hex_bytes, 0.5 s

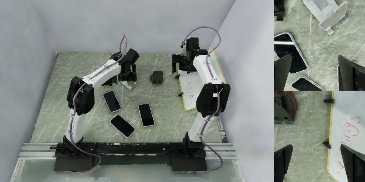R 313 790 640, -2 88 48, 100 1 4, 87. L -30 828 578, -2 91 42, 99 -3 10, 87. Camera 965, 4 85 52, 100 -5 0

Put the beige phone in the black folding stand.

8008008008008008000026069C482A82C7087B2004
